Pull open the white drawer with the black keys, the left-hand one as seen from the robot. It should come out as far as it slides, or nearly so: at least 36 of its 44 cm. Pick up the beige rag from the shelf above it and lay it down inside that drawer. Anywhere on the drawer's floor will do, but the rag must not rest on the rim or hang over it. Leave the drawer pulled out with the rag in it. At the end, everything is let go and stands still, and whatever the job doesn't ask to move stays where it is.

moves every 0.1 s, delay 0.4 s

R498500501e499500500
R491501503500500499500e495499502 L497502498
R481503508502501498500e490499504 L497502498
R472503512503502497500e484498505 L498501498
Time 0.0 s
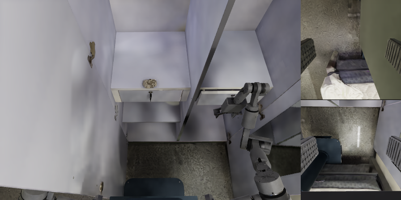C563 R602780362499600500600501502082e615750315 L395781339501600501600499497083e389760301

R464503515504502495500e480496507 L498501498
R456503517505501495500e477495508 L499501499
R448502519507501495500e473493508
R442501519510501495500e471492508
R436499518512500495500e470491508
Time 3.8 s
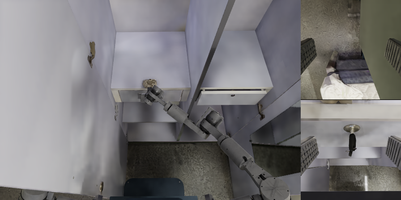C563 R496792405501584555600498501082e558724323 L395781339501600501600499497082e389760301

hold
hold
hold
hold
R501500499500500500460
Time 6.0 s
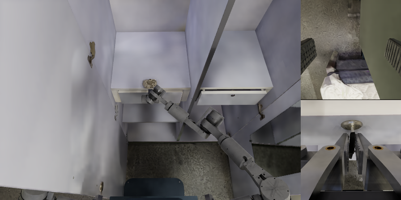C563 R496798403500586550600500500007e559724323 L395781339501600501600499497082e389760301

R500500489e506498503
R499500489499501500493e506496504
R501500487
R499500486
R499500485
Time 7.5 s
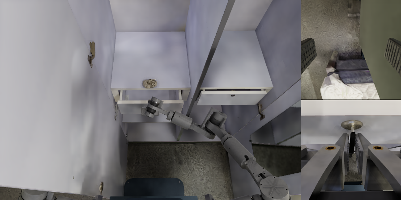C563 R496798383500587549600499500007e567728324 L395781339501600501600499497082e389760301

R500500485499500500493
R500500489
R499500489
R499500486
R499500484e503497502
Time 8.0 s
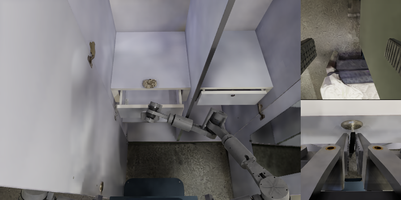C563 R496798375500588548600500500007e568729325 L395781339501600501600499497082e389760301

R499501484e503496503
R500500486499500501493
R500500486
R500500485
R500501488
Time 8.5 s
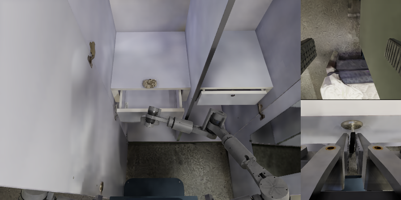C563 R496798368501588547600499500007e568729324 L395781339501600501600499497082e389760301

R499501488
R500500486499500500493e499496502
R499500485e499495502
R500500486
R500500485
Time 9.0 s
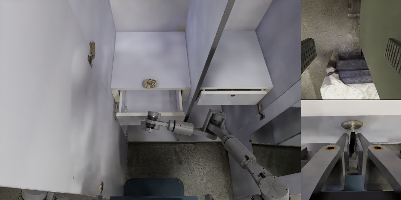C563 R496798362500588547600500500007e569730324 L395781339501600501600499497082e389760301

R499500484499500500493
R499500484
R500501489
R499500488e500495503
R500500486e499494503
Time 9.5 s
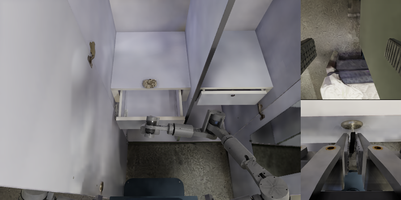C563 R496798355500589546600500499007e568729324 L395781339501600501600499497082e389760301

R500500485499500500493
R500500485
R500500484
R499501484499500501493
R499501484
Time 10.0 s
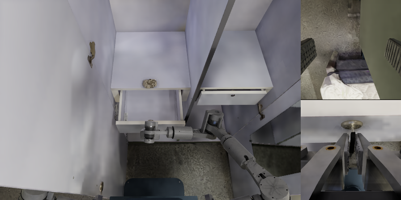C563 R497798348501589545600499499007e567729324 L395781339501600501600499497082e389760301

R500500488e498496502
R499500488e497494502
R500500487499500500493
R500500484
R499500484
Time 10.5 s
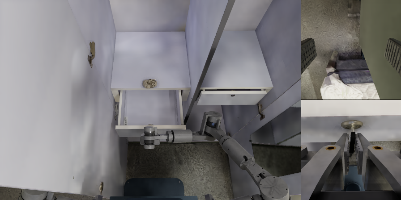C563 R497797340501590544600500499007e566730323 L395781339501600501600499497082e389760301

R499501484
R499501484
R499500484499500501494e496496501
R500500488e497494503
R500500489
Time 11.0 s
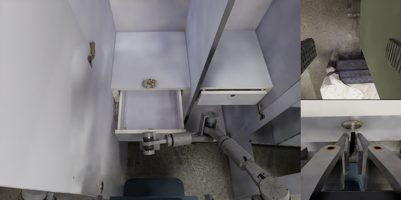C563 R497797334501590544600499499007e564729322 L395781339501600501600499497082e389760301

R499500486499500500494
R499500484
R499501484
R500501484
R500500483499500500494e495496500
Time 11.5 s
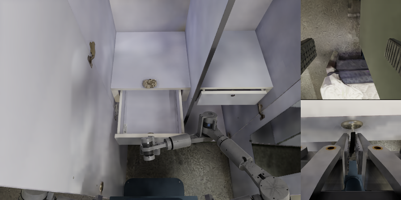C563 R497797327501590543600500499007e562729322 L395781339501600501600499497082e389760301

R499500483e494495500
R499500489
R499501488499499501494
R500500486
R500500485
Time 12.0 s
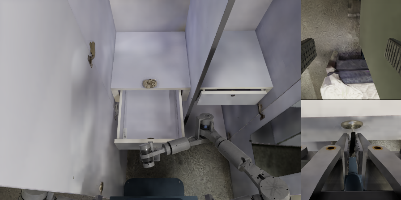C563 R497797320501591542600499499007e559729320 L395781339501600501600499497082e389760301

R499501486
R499501488499500500494e494495500
R499500488e494493501
R499500490
R499500490
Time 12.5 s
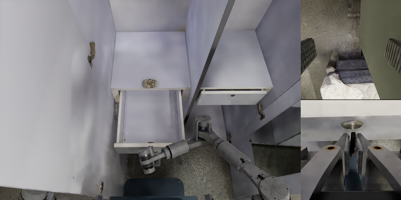C563 R497797314501591542600500499007e557729318 L395781339501600501600499497082e389760301

R500500491
R499501493
R499501494499499500494
R500500493e498494502
R500500493e497493503
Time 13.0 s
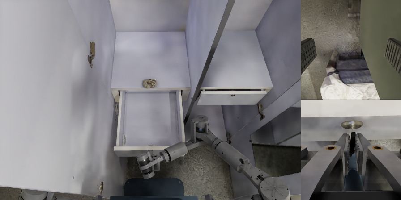C563 R497797309501591542600500499007e554728318 L395781339501600501600499497082e389760301

R499500494
R499500495
R499500495
R499501495499500501494
R500501495
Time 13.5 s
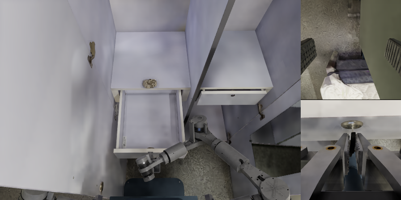C563 R497797307501591541600499499007e553727317 L395781339501600501600499497082e389760301

R500500496e498494502
R499500496e497492502
R499500497
R500501496
R500500496
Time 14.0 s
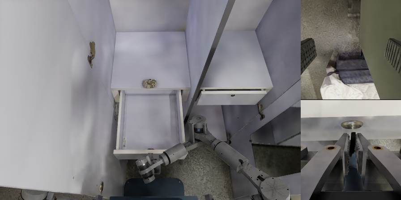C563 R497797305501591541600500499007e553727317 L395781339501600501600499497082e389760301

R499500496
R499501496
R499500496e497494501
R499500496e497493502
R500500496
